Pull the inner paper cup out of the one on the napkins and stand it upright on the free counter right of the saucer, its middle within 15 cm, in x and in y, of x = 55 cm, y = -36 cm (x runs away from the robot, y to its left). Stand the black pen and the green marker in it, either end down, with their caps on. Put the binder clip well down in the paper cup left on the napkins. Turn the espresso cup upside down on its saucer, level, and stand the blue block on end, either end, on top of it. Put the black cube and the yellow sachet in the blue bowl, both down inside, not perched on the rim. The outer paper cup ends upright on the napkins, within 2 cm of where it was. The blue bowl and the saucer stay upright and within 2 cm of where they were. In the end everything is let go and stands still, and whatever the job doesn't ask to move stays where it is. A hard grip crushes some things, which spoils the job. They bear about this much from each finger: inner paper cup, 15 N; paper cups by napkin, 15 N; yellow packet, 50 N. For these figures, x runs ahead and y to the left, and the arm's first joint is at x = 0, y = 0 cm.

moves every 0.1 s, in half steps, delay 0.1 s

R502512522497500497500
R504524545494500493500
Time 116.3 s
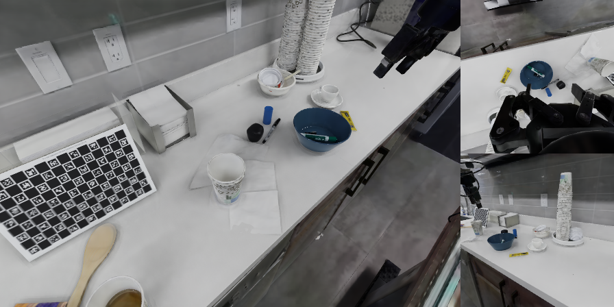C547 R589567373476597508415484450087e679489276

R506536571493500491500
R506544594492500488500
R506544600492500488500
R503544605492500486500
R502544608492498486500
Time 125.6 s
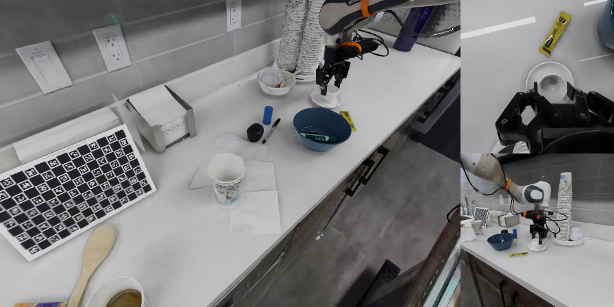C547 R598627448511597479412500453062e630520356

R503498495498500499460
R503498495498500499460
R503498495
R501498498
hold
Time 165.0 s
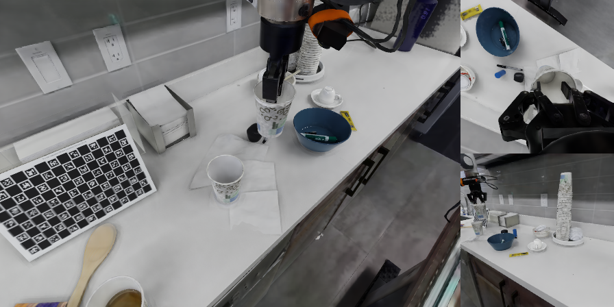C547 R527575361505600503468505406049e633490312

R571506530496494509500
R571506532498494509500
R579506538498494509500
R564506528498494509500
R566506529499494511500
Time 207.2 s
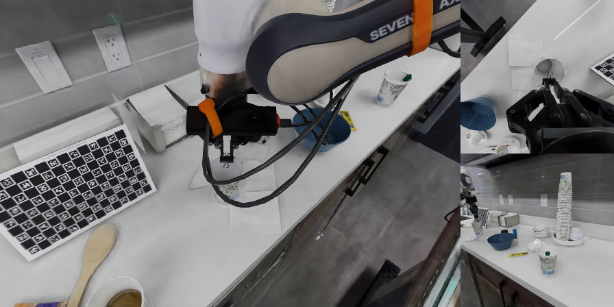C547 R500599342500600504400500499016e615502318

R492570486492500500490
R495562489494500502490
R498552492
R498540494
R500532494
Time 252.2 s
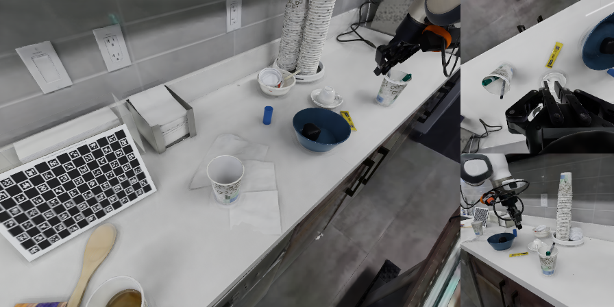C547 R618593422493598521404499474020e654485303

R472574504476532494500
R476576505478528496500
R479572506480526495500
R481568505482522495500
R481560505484520496500
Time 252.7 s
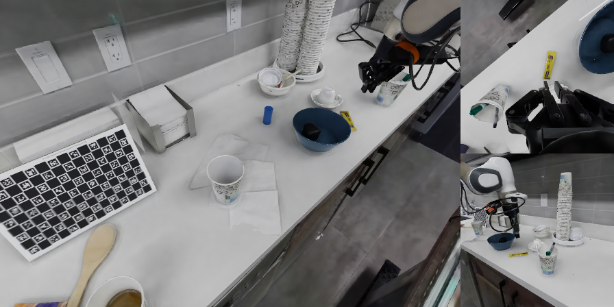C547 R612608419497600508400498492020e653487315

R484542509488514495500
R486534510490512494500
R487528512493510496500
R488526510493510496500
R488524510495510495500
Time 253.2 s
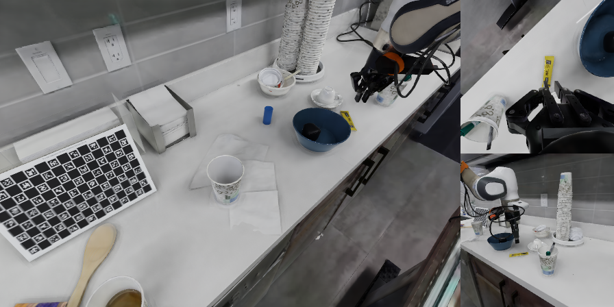C547 R610614418497600504400498498020e653489322

R491524511495510495500
R491522511495508495500
R491522513495508495500
R491522513495508495500
R494516514496506495500
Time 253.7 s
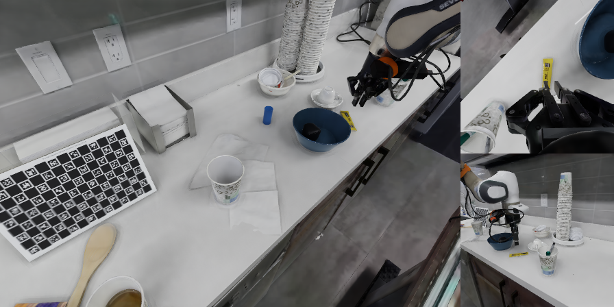C547 R609618417498600501400498501020e653490324

R496512514496504495500
R496506516498504494500
R498504515498504494500
R498504515498504494500
R498504513498504494500
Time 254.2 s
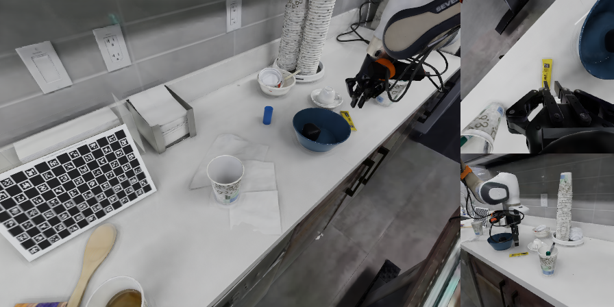C547 R609619417498600501400498502020e653490326

R499504511
R500504508
R501502504
hold
hold
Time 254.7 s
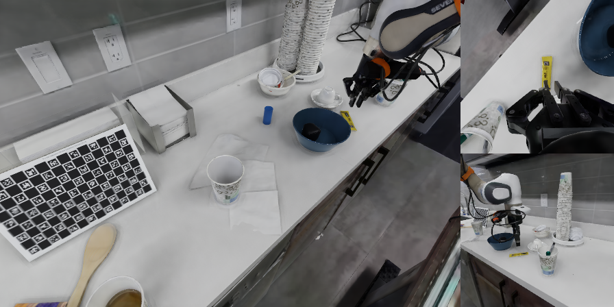C547 R608620419500600500400500504020e652491328

hold
R501498498
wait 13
R501500496
R501500496
R503518495500500500523
R501534496500500500523
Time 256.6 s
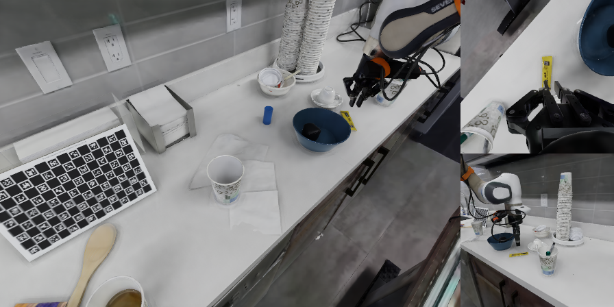C547 R608620419500600500400500504021e652491328

R501552498501498502521
R497562503502500501513
R492560509
R489558512
R485550515
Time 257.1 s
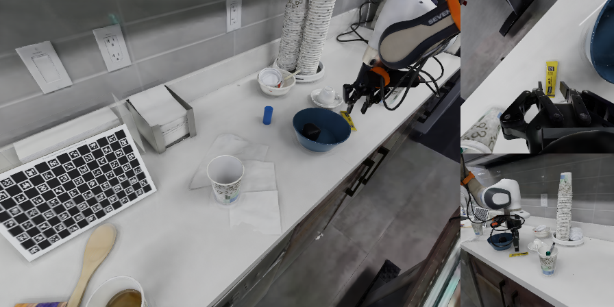C547 R610626417502600498400502503044e652492330

R485544515
R485538515
R487532514
R487530514
R487530514
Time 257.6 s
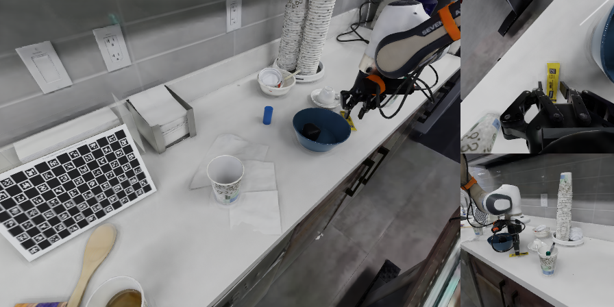C547 R610631417502600498400502503044e652494334

R487532512
R487530512
R487526512
R487520512
R487516514
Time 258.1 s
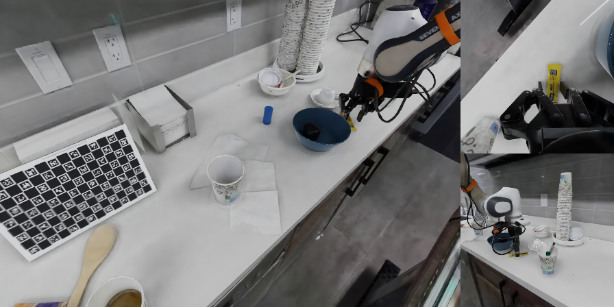C547 R610634417502600498400502503044e652495336

R487514514
R491514511
R492510509
R495506505
R497500505
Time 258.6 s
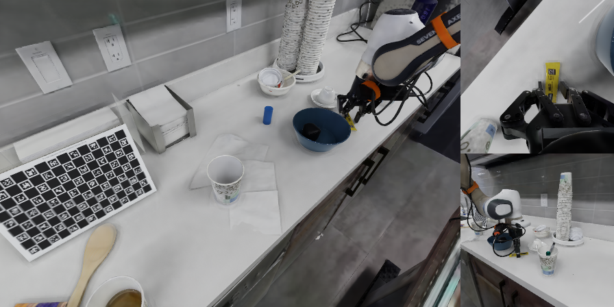C547 R609636418500600500400500504044e651496337

R499496504
R499496504
R499496504
hold
hold
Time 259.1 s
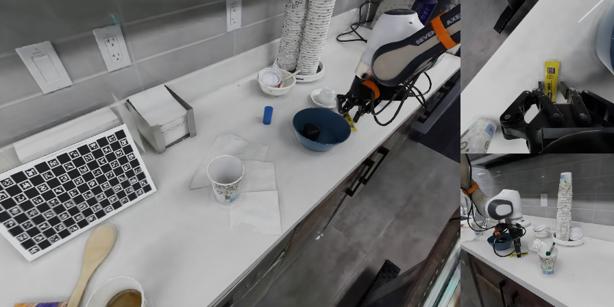C547 R609636419500600500400500504044e651496337

hold
hold
R501502498
R501500498
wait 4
R501500498498498501460
R501500498498498501460
R501500498498498501460
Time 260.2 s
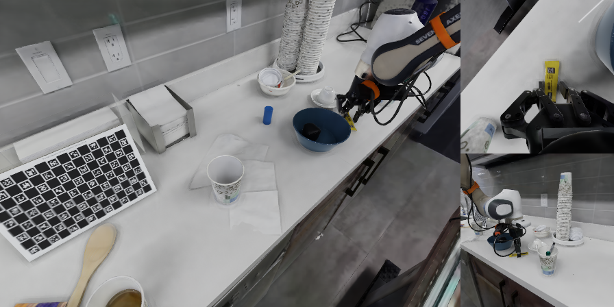C547 R609636418500600500400500504032e651496338

R500500500500498500467
R500500500500498500476
R500500500501498502478
R500500500501498502479
R500500500501500502479
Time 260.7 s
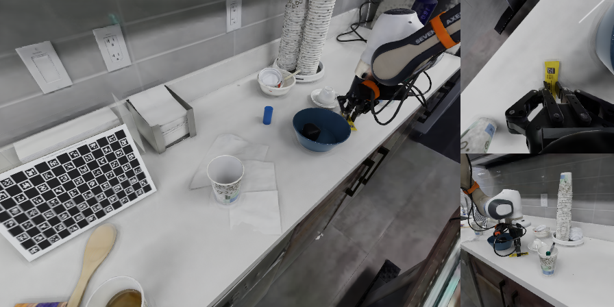C547 R609636418500600500400500504020e651496337

hold
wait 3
R498478499
R497458497
R486424487
R479394477
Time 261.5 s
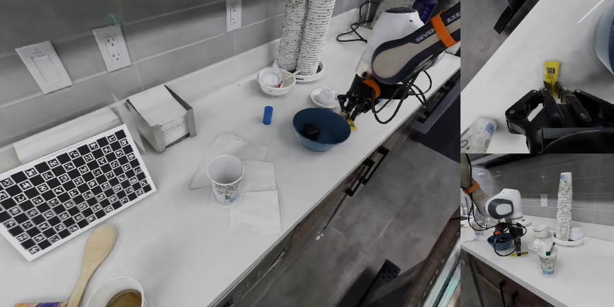C547 R608634419499600500400499504020e651495336

R460380455
R447378438
R439404424
R435432417
R443458418
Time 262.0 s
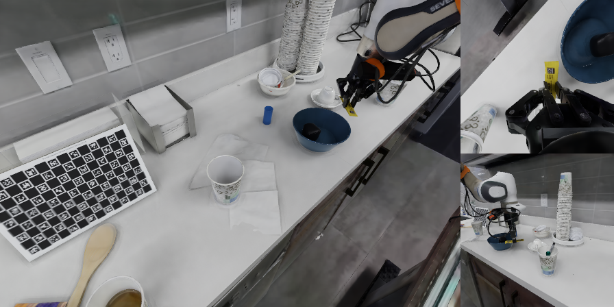C547 R599616413498600500400498502020e650490324

R443478416499504496490
R443488418499506496490
R449492423499506496490
R453494430499508496490
R459496435499508498490
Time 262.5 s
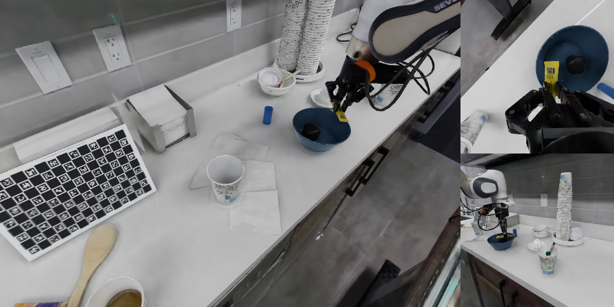C547 R586613401499600500400499501020e648488318

R476506451499508498490
R488514464499506498490
R500528477499506498490
R502540487502506499490
R500536492502506499490
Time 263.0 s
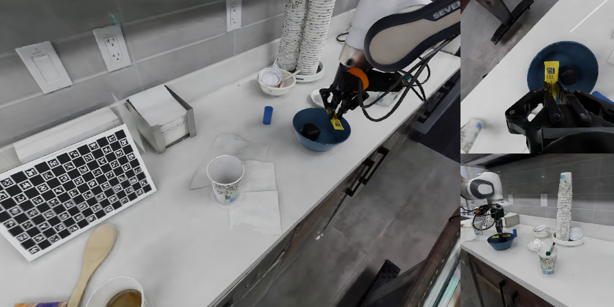C547 R582615395500600498400500501021e647488317

R499540496504506499490
R498538499504504499490
R498536501506504498490
R501534502506504498490
R501526502506504498490
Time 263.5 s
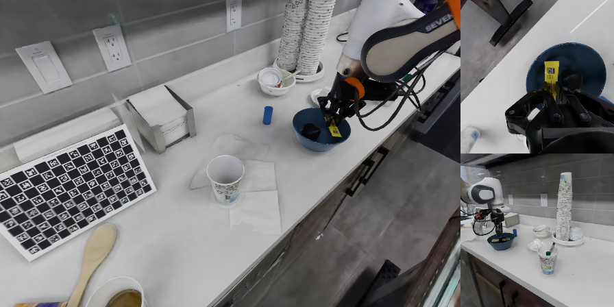C547 R582621394499600497400499502021e646489320

R501522502506504498490
R501522502506504498490
R501524502506504498490
R501524502506502498490
R500520500506502498490
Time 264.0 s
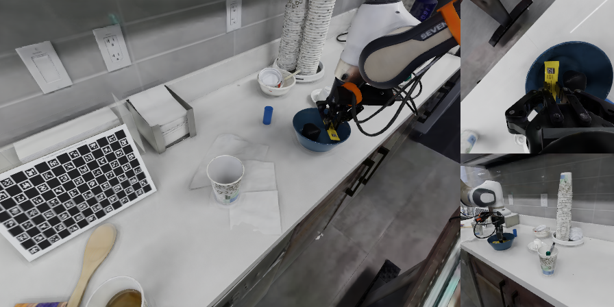C547 R582625394499600497400499503021e646490323

R500514500506502498490
R500508500506504498490
R500504500506504498490
R501504502508504498490
R501504502508504498490
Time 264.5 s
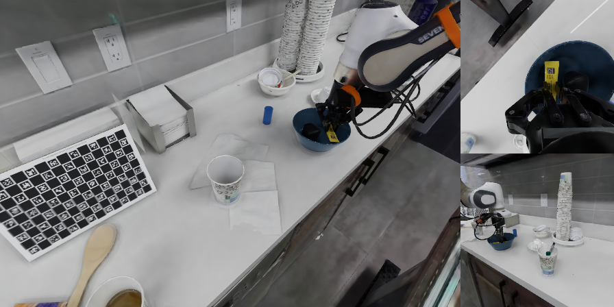C547 R582626394499600497400499503021e646491324

R500504500506502498490
hold
hold
hold
hold
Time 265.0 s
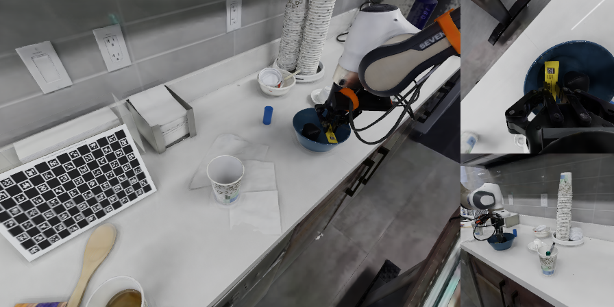C547 R582627394500600500400500504021e645491324

hold
hold
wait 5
R501498498500500500514
R501498498500500500510
R501500498500500500510
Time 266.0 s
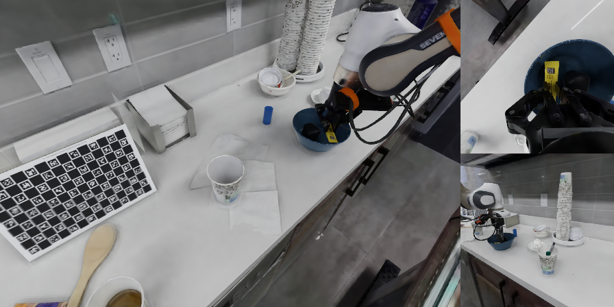C547 R582627394500600500400500504026e645490324

R501500498500500500505
hold
hold
hold
hold
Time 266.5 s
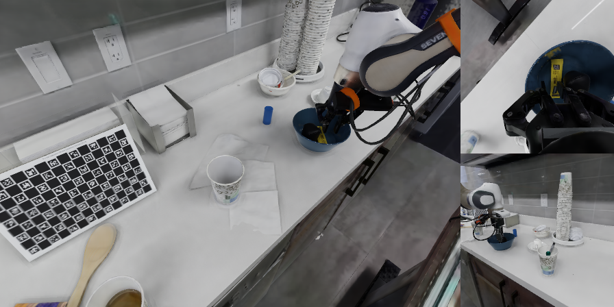C547 R582627394500600500400500504031e645490323

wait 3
R498480501
R498460501
R494434502
R493414498
R476412503
R457418510494500500500
R433444521492500500500
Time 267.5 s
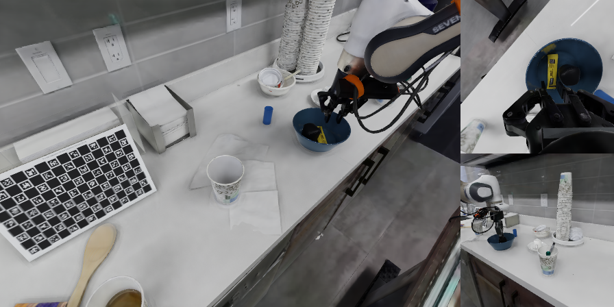C547 R581616396500600504400500505031e646488318

R415470530490502501500
R417490530490504501500
R411506538489504499500
R409514545489504497500
R410516549491504496500
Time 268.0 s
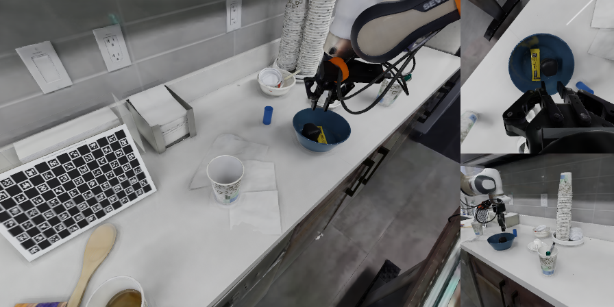C547 R568608400498600504400498505031e644490321

R407518554491504496500
R406518556493504496500
R410518555493504496500
R413518554493504496500
R423518551492504494500
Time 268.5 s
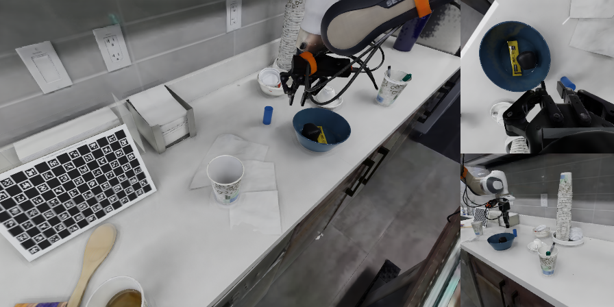C547 R552609406498600503400497506031e638496332

R433518548492504494500
R444518543494504493500
R460518534494504493500
R469518530494504493500
R477516527495504495500
